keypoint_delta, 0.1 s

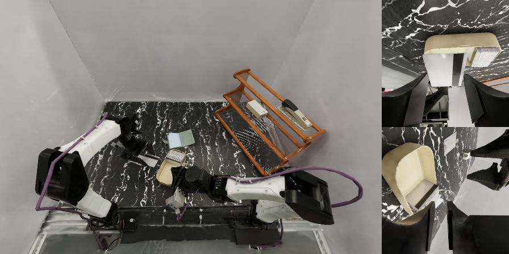R -69 686 281, -80 50 31, -47 -86 19, 19. L -194 686 347, 23 97 -8, 39 -2 92, 53. Camera 812, 1 79 62, 100 -1 0

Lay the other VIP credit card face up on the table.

R459481518494493502494483502 L452504514532489473532487484
